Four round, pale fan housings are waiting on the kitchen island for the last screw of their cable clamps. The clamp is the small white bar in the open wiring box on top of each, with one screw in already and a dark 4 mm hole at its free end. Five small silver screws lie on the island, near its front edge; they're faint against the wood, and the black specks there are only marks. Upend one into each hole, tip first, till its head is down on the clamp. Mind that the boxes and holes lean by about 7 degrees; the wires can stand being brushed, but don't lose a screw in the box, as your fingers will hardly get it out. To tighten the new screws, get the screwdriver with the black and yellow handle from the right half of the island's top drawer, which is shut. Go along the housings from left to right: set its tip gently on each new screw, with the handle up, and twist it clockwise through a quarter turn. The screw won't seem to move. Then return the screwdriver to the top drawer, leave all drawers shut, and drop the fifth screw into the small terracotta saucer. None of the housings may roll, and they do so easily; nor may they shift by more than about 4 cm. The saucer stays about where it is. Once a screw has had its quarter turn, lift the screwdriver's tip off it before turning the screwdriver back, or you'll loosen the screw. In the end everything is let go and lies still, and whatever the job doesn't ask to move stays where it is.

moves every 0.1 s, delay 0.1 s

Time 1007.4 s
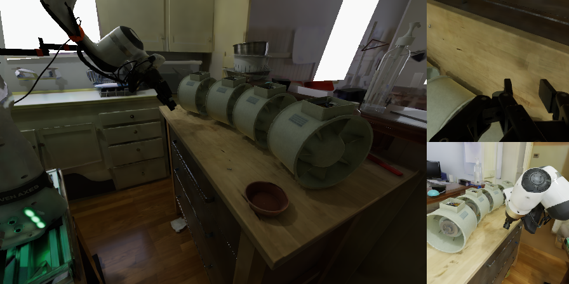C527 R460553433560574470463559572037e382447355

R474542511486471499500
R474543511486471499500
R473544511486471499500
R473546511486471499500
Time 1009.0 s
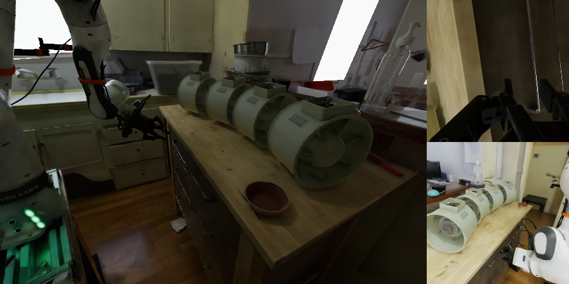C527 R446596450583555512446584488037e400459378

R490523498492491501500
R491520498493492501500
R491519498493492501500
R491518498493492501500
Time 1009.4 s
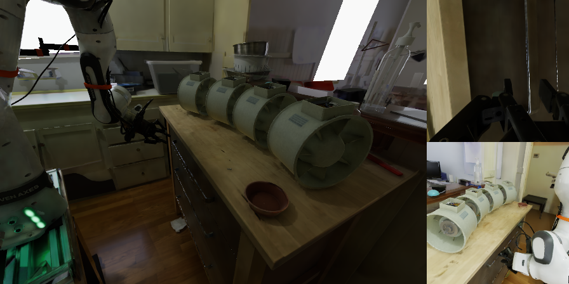C527 R447600451583554516448584483037e403462381

R490517497493493501500
R491516497493494501500
R492515496494494501500
R493514496494494502500
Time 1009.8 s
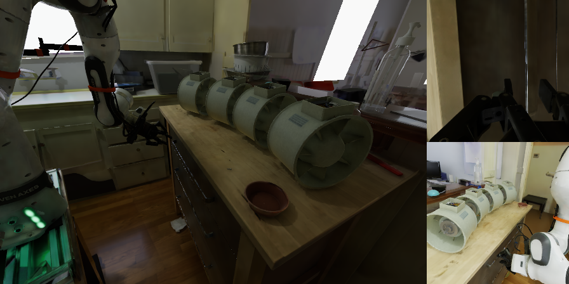C527 R448603452583554517449584481037e405464383

R491512495494495502500
R489511494494495502500
R486510495494495502500
R486509494494495502500
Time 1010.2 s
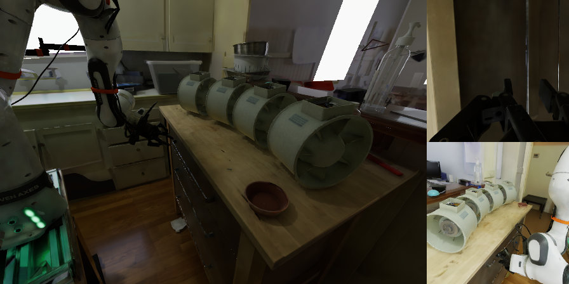C527 R450604452583554517450584480037e406465383

R486508494494495502500
R486508494494495502500
R487507494495496502500
R490505493497497502500
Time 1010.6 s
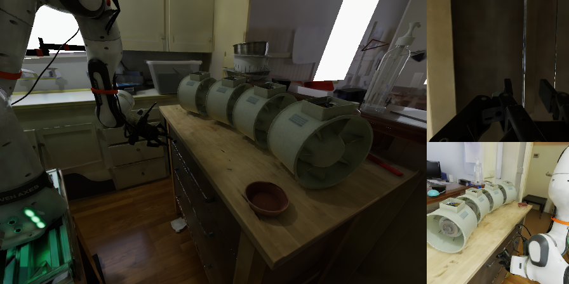C527 R448605452582554517450583477037e406465384

R494503494498498502500
R497500496
R500498498
R501496500
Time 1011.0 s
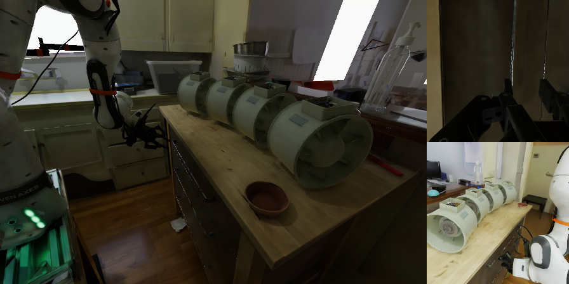C527 R446607451581556518449582473037e405465384

R501495500
R501495500
R500497499
hold
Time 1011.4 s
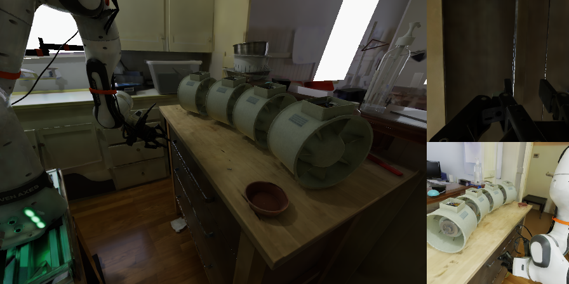C527 R446606451581556518449582474037e405465384

hold
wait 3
R504504502
R508508502
R513512504
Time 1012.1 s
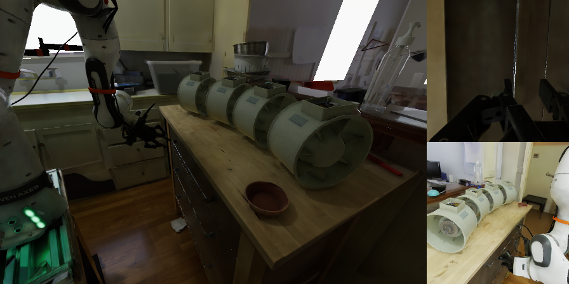C527 R446606450581556518449582473037e405465384

R516515505
R513516506
R512518507
R511518508
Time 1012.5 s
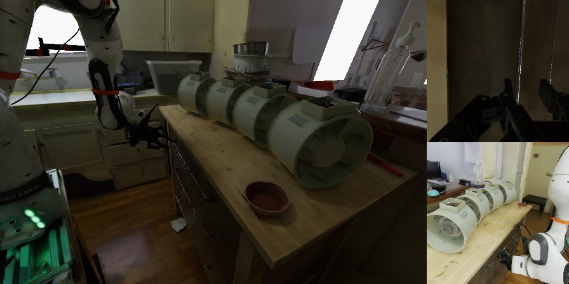C527 R450607450581555518451582473037e406465384

R509516508
R509516508
R509515507
R509515507
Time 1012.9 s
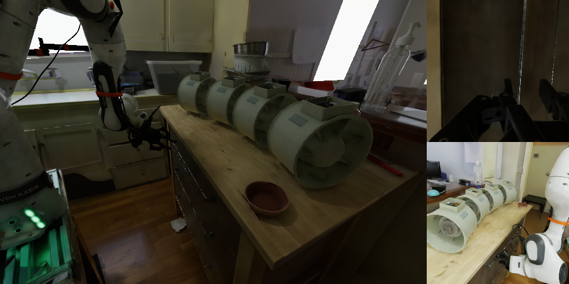C527 R452609451581555518451582472037e408467385

R509515507
R509515507
R507514507
R505513506
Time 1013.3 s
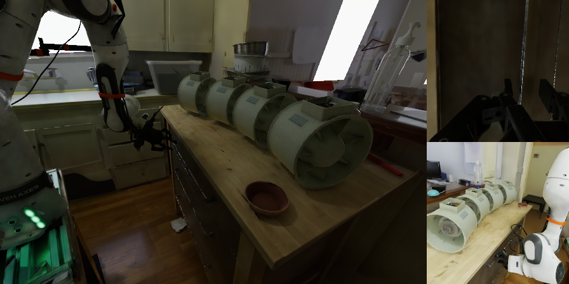C527 R454610451581555518451582472037e409468385

R503511506
R503511505
R502510505
R502510505
R502509505
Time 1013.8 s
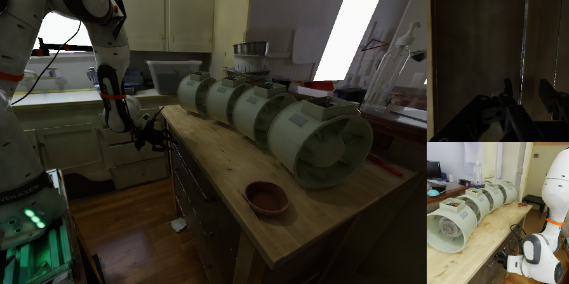C527 R454611451581555518450582472037e410469386

R502507503
R501504502
hold
hold
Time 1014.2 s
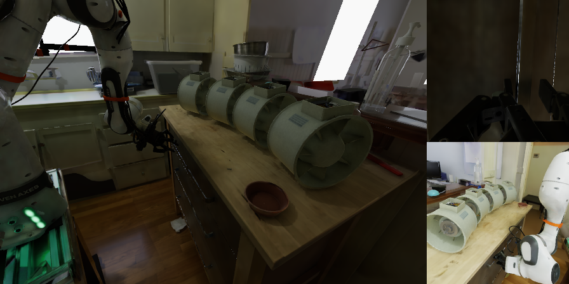C527 R455613452581556518449582474037e411471387

R498498500
R498497500
R498497500
R499498499
